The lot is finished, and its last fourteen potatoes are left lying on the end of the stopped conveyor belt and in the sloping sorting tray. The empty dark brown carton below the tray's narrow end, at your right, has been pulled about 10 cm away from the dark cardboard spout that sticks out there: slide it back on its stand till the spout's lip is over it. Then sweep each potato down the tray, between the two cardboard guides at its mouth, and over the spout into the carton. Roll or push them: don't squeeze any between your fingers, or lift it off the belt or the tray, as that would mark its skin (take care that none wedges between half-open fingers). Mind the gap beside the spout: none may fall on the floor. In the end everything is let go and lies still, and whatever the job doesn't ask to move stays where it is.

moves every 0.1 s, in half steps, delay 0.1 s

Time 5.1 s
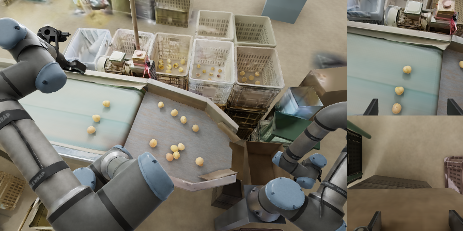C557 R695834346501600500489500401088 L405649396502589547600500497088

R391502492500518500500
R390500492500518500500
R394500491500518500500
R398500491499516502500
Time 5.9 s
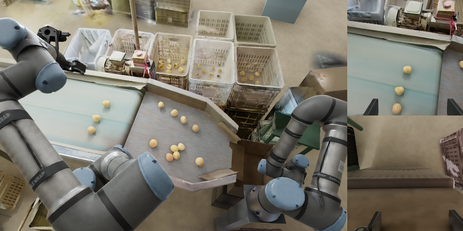C557 R674834345500600500477500403088 L405649396502589547600500497088

R493390502500500500495
R488350508500500500495
R452328524500500500479
R416320540500500500479
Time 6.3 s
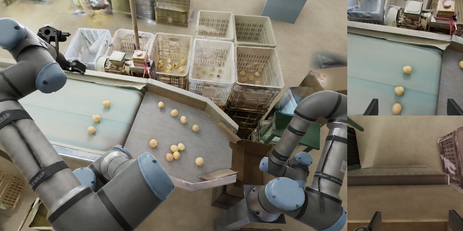C557 R672818346500600500477500403083 L405649396502589547600500497088

R386320552500500500467
R363322561500500500468
R351324563500500500463
R346324565498500499468
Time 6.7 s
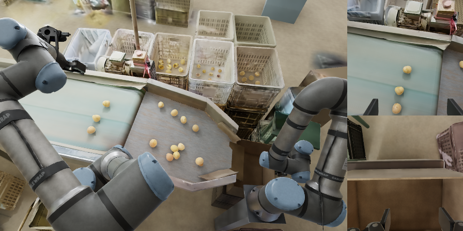C557 R659798353500600500477500403056 L405649396502589547600500497088

R337332561498500499464
R328338556498500499469
R315352546501500498480
R304364540501500498485
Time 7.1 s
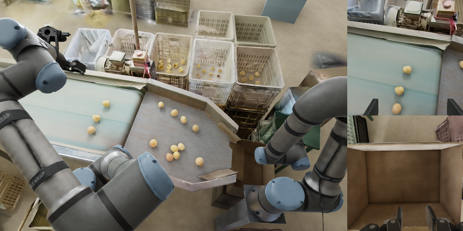C557 R639778361500600500476500403025 L405649396502589547600500497088

R293380532501500498495
R285392524
R302410520
R320422516
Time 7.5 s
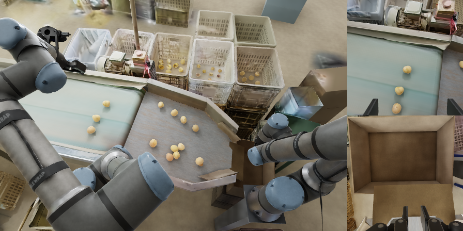C557 R614764365501600500476500403020 L405649396502589547600500497088

R372446511
R417464504
R454480502
R478490502
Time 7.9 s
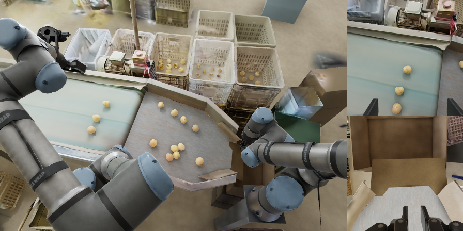C557 R599758366501600500476500403020 L405649396502589547600500497088

R489494500
R495498502
hold
hold
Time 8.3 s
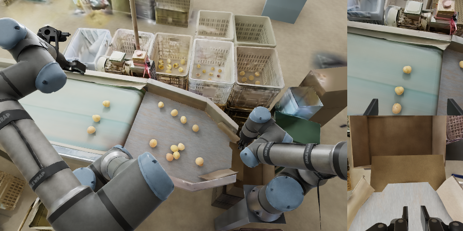C557 R598757366501600500476500403020 L405649396502589547600500497088

hold
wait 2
R475502488501482503500 L496534516496520505494
R447504475501466503500 L490568531495540509494
R400508455503436503500 L483624556488570515483
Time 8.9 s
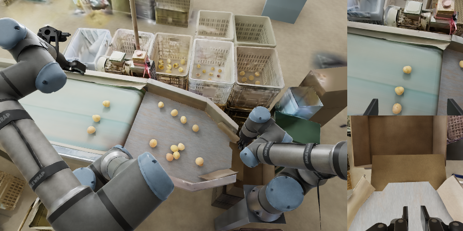C557 R596757366501600500480501402020 L405651397502589546600501493088

R362510436504412506500 L476666574484594520483
R333512423504394506500 L472698588482612523476
R317514414506384507500 L470718595479624526478
R307514411506378507500 L469728597478630528474
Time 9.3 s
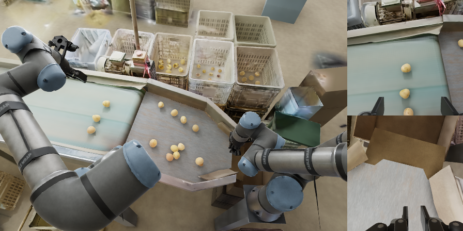C557 R579758359498600502517502401020 L402670406511592537589507455071

R304516407506376507500 L470732600478632528478
R302516407507376505500 L470734600478632528474
R300514406507376505500 L469736602478632528478
R320512416507388505500 L467736601477632527474
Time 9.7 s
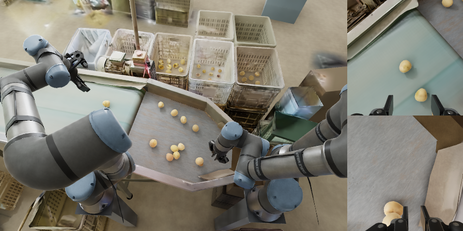C557 R556760349494600503563506423020 L398698418516597520551510414049

R343512424505402504500 L467734603478634528479
R388508446503430503500 L468712593480622524479
R428506464501456503500 L472692584481610523483
R461504479501476503500 L480638559487578517490
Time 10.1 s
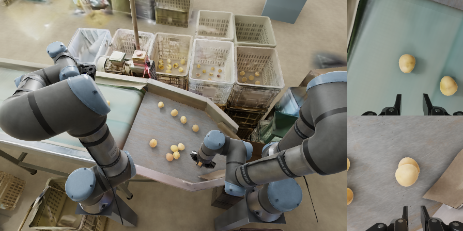C557 R538762340492600502588508453020 L393727431510599503494503400025

R481502488499488502500 L487590538492550510494
R491500495 L494550521496526505500
R495500496 L496524509497512503500
L498512506499506502500
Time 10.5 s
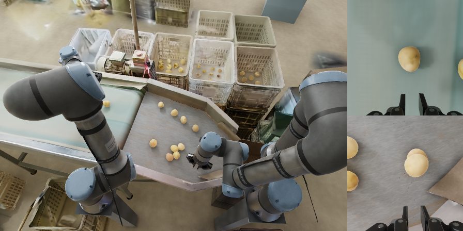C557 R536762339491600502590509456020 L392735434507600499479500402021

L499506502
hold
hold
hold
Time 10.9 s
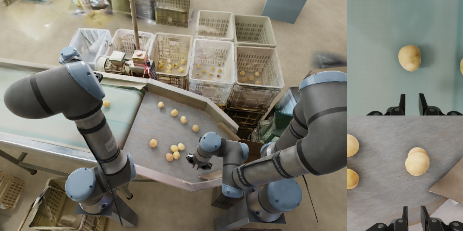C557 R536762339491600501590509457020 L392736435506600499477500403021

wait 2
R501526503
R499554504
R499588504501502498500
R499614504
R499622504
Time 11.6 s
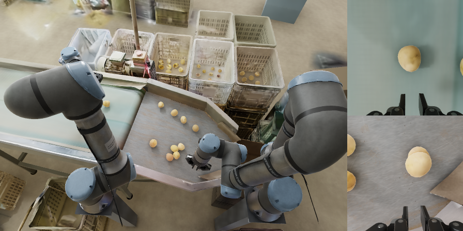C557 R535769339491600502589509456020 L392736435507600499477500403021

R500622504
R509594514
R519568524
R528542534
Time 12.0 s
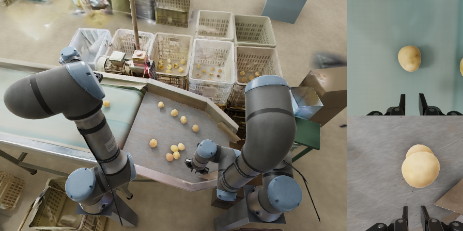C557 R535782340492600502589508456020 L392736435507600499477500403021

R534524541
R538516547
R540510547
R544510547
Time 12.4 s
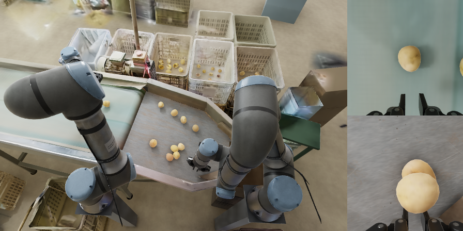C557 R539785345492600502589508456020 L392736435507600499477500403021

R545510543
R537508531
R526506521
R517504511
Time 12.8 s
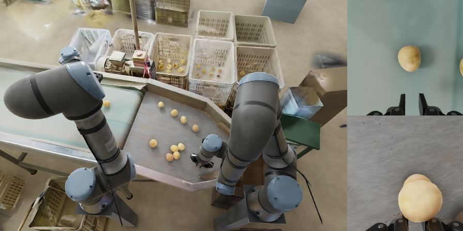C557 R544786350491600502589508456020 L392736435507600499477500403021

R509502505
R506502502
hold
hold
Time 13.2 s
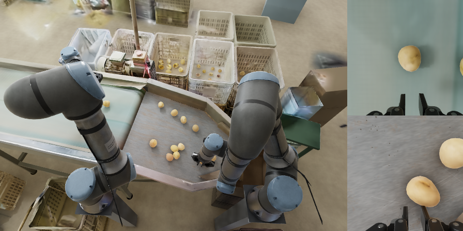C557 R545786351492600502589508456020 L392736435507600499477500403021

hold
hold
hold
hold
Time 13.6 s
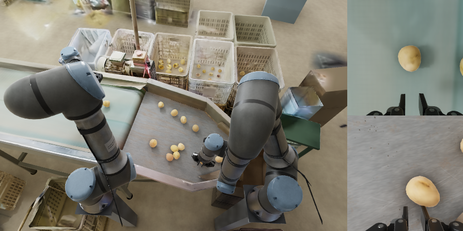C557 R545786351492600502589508456020 L392736435507600499477500403021

hold
hold
hold
R509504487503480499500 L499530502
